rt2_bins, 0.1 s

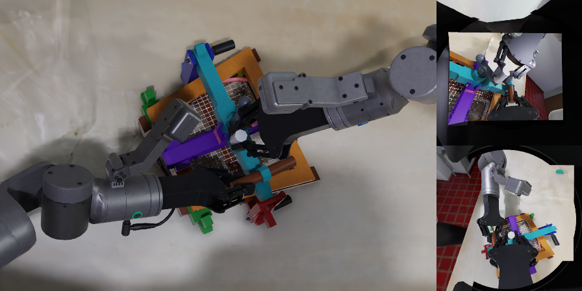R 357 47 175, -14 69 -71, 98 19 0, 18. L 299 28 134, 18 -94 -28, -65 -33 69, 17. Camera 178 198 848, 24 -18 -96, 1 -98 18

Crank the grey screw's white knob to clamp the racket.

0 132 133 128 128 128 128 236 128 128 128 128 128 128 248
